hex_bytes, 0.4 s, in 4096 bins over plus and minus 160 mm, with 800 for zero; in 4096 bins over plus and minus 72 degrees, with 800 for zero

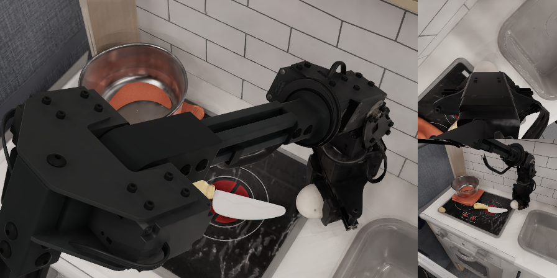R 117 576 325, 0 100 0, 25 0 -97, 31. Camera 616, 0 82 57, 100 0 0

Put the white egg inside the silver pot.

78C7DB7EE8038057FFFFF
